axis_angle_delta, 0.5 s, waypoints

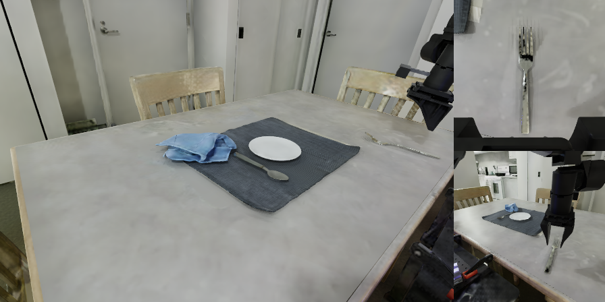R 302 -324 87, 15 6 -99, 27 -96 -2, 38. Camera 197 522 314, 66 -59 -47, -65 -76 5

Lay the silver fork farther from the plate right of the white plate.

position: 4.0 2.3 -6.0; rotation: -0.28 0.96 -0.09 9.6; gripper: 3.7
